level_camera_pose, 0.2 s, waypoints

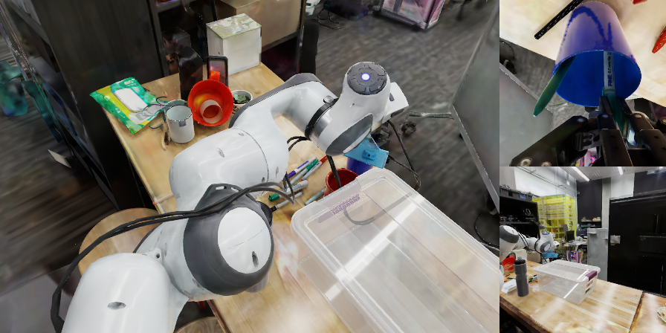R 291 660 717, 26 85 46, -88 0 48, 12. Camera 772, 0 73 68, 100 0 0
R573665429526585546412500548012

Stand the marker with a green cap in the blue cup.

R574665429526584548413499549000
